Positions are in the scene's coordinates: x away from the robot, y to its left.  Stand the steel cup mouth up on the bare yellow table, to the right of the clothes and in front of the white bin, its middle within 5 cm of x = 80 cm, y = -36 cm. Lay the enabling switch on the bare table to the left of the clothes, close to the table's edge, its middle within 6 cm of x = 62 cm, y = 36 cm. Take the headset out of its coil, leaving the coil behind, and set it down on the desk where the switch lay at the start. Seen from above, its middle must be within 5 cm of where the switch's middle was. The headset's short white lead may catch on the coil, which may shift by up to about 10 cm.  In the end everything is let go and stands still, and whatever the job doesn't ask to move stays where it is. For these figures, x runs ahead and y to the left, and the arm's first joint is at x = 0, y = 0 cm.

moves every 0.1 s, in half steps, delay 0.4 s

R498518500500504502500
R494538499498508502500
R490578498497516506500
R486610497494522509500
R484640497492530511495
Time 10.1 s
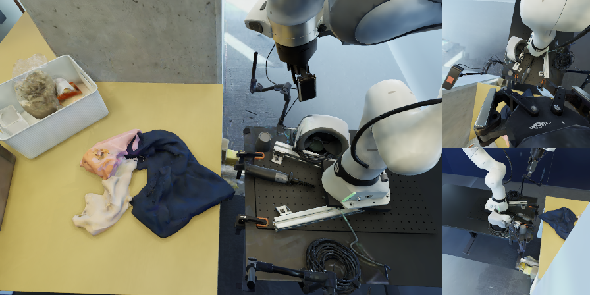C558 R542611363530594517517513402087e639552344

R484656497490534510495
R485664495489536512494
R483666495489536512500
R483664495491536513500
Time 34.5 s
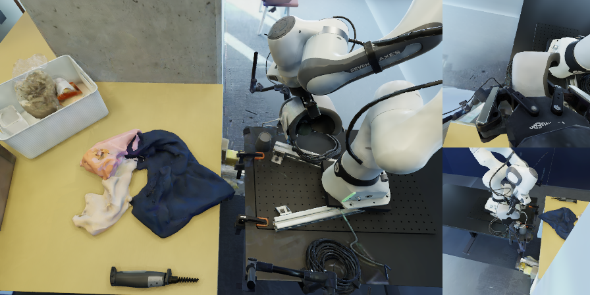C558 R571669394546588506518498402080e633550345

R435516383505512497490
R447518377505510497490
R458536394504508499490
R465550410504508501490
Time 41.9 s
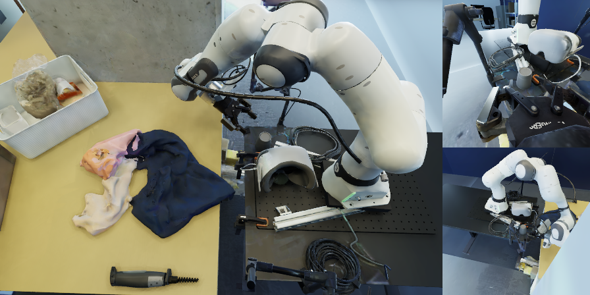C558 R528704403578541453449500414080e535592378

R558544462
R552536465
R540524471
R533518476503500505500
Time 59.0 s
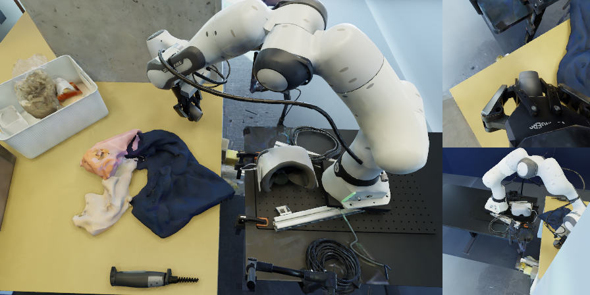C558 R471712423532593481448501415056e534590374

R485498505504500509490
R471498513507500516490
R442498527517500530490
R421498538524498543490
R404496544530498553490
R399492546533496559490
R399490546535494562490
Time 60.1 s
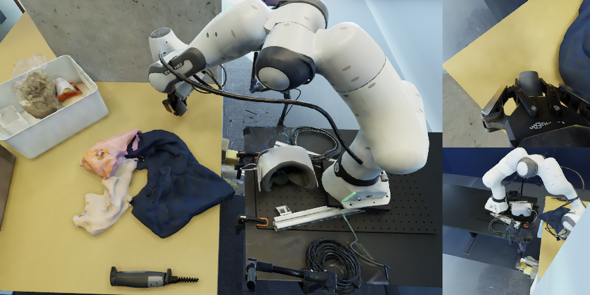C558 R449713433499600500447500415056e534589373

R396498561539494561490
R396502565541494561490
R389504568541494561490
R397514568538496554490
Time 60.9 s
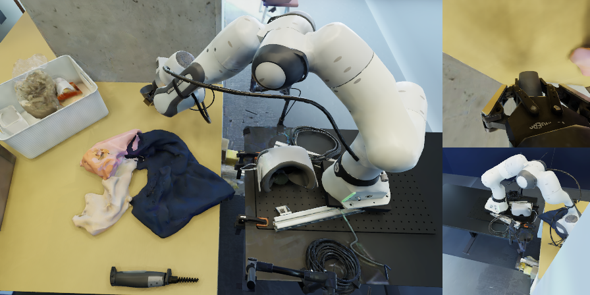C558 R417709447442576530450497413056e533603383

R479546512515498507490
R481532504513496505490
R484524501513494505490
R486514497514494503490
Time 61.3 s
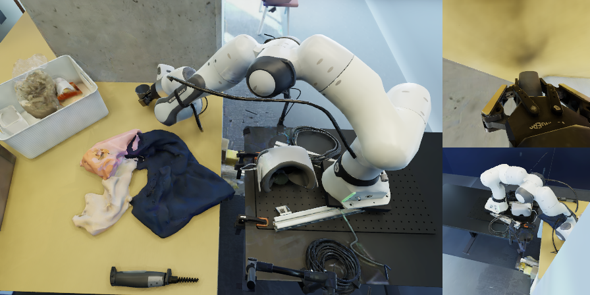C558 R411717453434566535450496413056e533619388

R489508496512494502490
R493504497512496502532
R493504495512494500532
R495504493512494500532
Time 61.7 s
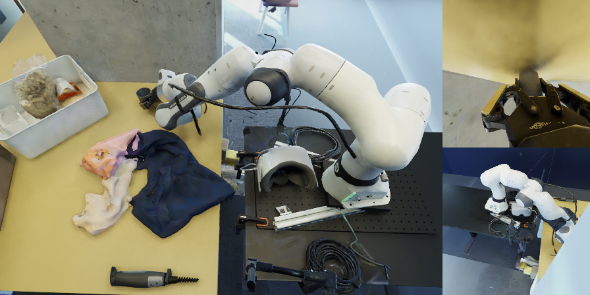C558 R409722453433564536450496414056e532627388

R495504493512494500524
R497504493510496500515
R497504493506498501506
hold
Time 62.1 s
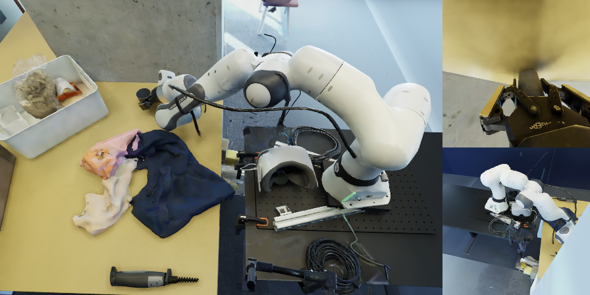C558 R409722454432564537450497413073e532628388

hold
R501498504
R501498504
R504498503
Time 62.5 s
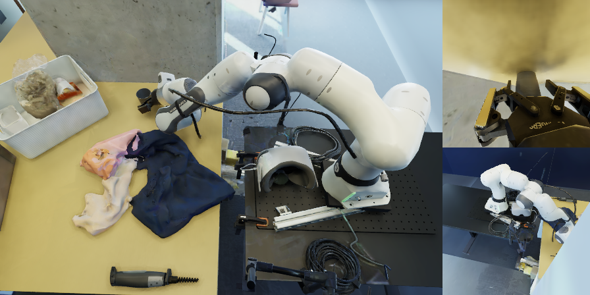C558 R408723452431562538452500412087e532630388

R504500503
R504502503
R504502501
hold
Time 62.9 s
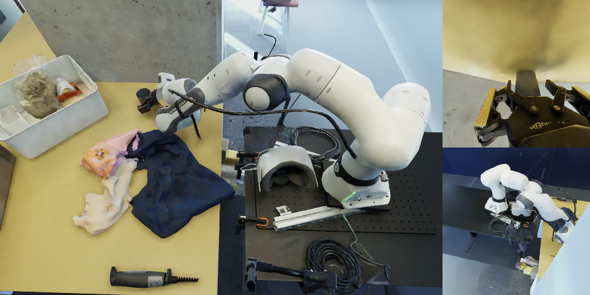C558 R408722453431561538452500412087e532630387

hold
hold
hold
R514488492
R525474485
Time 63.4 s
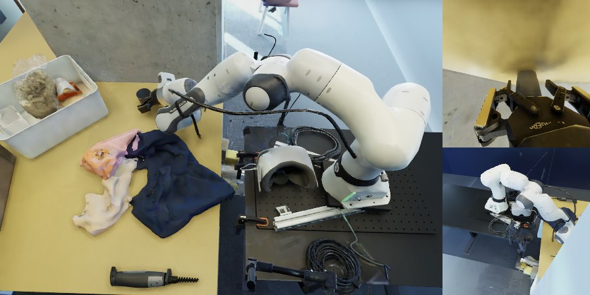C558 R408722453431561539452501412087e532629388

R546448474
R561426461496500497500
R570400453492498490500
R577384448487498481500
R580370446483498472500
R584366447476500465500
R578386454478500465500
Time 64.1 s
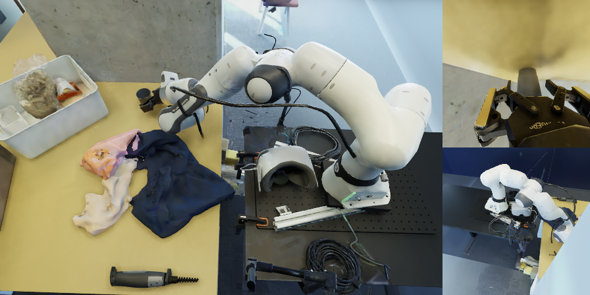C558 R413717452431560540451501413087e534620389

R571406459481502470500
R560444465485504481500
R546478472490504488500
R533498476493504493500
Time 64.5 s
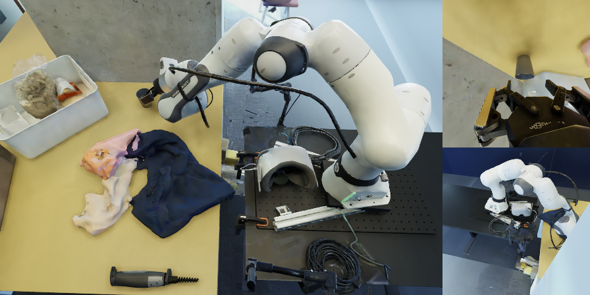C558 R419699448437570535453502412087e537599386

R524506482493504495500
R515502485494502497500
R509494485494502499500
R507490487
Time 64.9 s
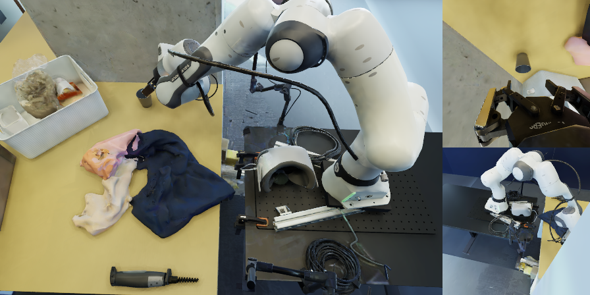C558 R424692445442575532453502412087e539586380

R504490489
R502492490
R501496494
hold
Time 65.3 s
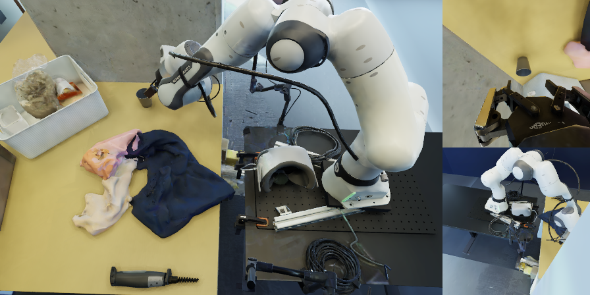C558 R426693445444576532452501412087e540585379

R500504502
R500504502
R497504504
R497502504
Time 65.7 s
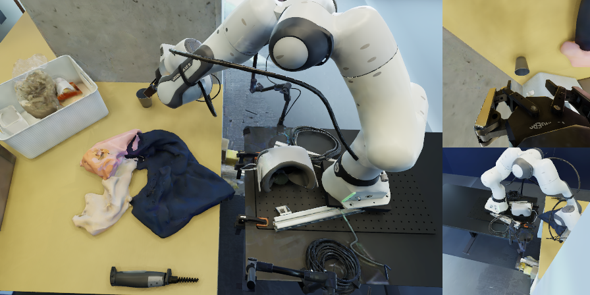C558 R426692443444577531452500412087e540583379

R497502504
R497502504
R497502504
R497502504
R495502503
R495502503
R496502501
R496502501
R495502503
R495502503
R495502503
R495500503
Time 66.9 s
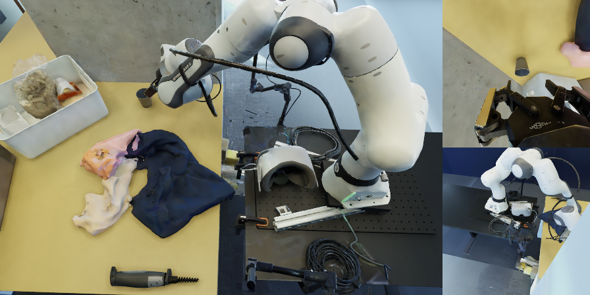C558 R426692443444577531452500412087e540583379

R497500504
hold
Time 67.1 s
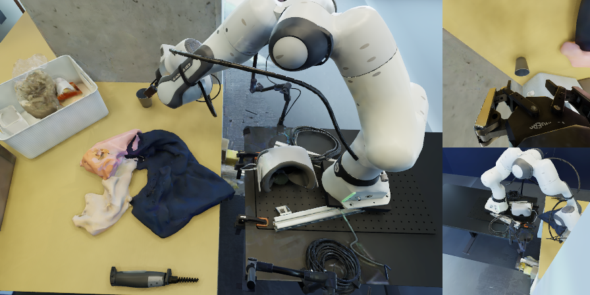C558 R426692443444577531452500412087e540584379

done
